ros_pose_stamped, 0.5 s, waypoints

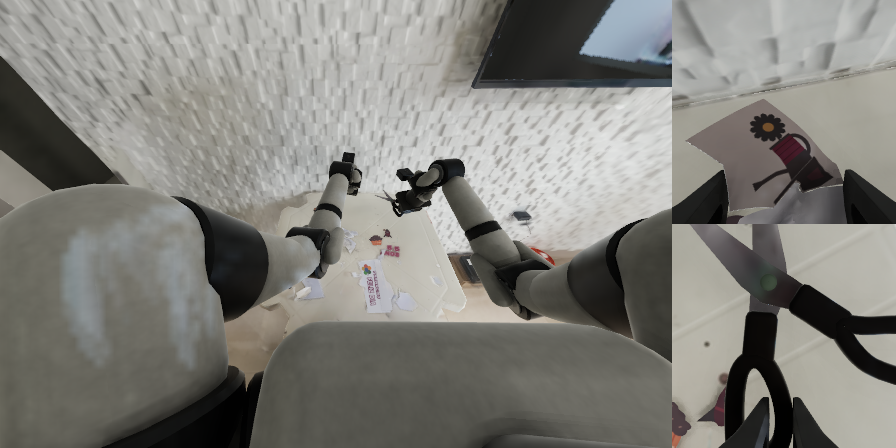R 599 -167 99, 43 13 -89, 29 -96 0, 10. L 723 28 100, 70 -10 -71, -18 -98 -4, 52. Base. Camera 64 63 581, 69 0 -72, 1 -100 0
right_pose: {position: {x: 0.5986, y: -0.1671, z: 0.0992}, orientation: {x: -0.962, y: -0.143, z: -0.229, w: 0.035}}
right_gripper: {position: 0.0105}
left_pose: {position: {x: 0.7231, y: 0.0284, z: 0.1002}, orientation: {x: 0.920, y: -0.088, z: 0.381, w: 0.017}}
left_gripper: {position: 0.0524}
base: {forward: 0.0000, left: 0.0000, turn_left: 0.000}

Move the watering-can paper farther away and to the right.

right_pose: {position: {x: 0.5986, y: -0.1673, z: 0.0989}, orientation: {x: -0.962, y: -0.143, z: -0.229, w: 0.034}}
right_gripper: {position: 0.0053}
left_pose: {position: {x: 0.7230, y: 0.0283, z: 0.0999}, orientation: {x: 0.920, y: -0.088, z: 0.381, w: 0.018}}
left_gripper: {position: 0.0498}
base: {forward: 0.0123, left: -0.0172, turn_left: 0.000}
